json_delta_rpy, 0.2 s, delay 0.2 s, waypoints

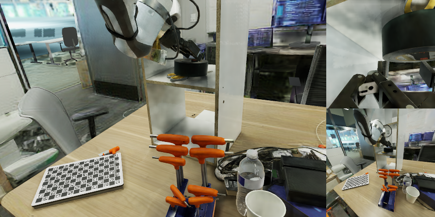R 817 15 398, 71 -29 -64, 40 92 4, 60. Camera 127 -336 553, 73 54 -41, 56 -83 -9

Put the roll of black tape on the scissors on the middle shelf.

{"arm": {"position": {"x": -76.3, "y": 19.5, "z": 32.0}, "rotation": {"roll": -1.4, "pitch": 1.1, "yaw": -1.1}, "grip": 0.68}}
